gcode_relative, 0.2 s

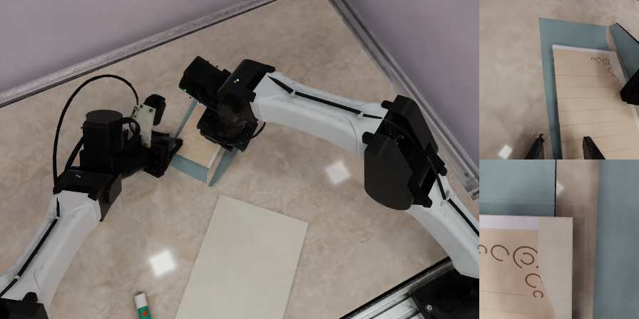R 462 -124 15, 15 12 -98, -77 -61 -19, 12. L 502 -28 21, 29 -73 -61, -81 -53 26, 31. Camera 147 1 766, 32 -17 -93, -45 -90 1

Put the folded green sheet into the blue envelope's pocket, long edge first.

T1 G91 G1 X0.0 Y0.0 Z0.0 A0.0 B0.0 C0.0 S11.0
T2 G91 G1 X0.0 Y0.0 Z0.0 A0.0 B0.0 C0.0 S30.6
